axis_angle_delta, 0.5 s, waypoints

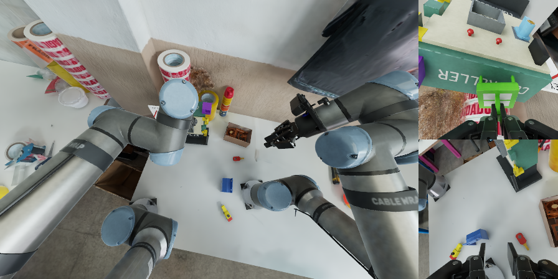R 203 -281 327, -3 55 -84, 76 -53 -37, 33. L 437 49 328, 64 9 -76, -13 99 0, 7. Camera 69 6 762, 37 -13 -92, -15 -99 7

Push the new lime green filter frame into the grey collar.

right gripper: 3.3
left position: 0.0 0.0 2.7; rotation: 0.42 0.91 0.00 0.2; gripper: 0.0
